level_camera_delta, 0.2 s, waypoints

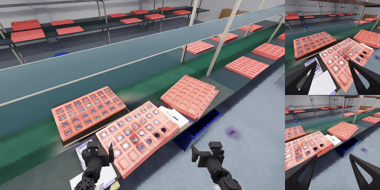R 304 619 297, -1 36 93, 100 1 1, 90. L -191 611 295, -2 33 94, 100 -2 3, 89. Base. Camera 948, 1 68 74, 100 -1 0

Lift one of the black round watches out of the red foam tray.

R500500500500500500499 L500501500500500500500 B505492508
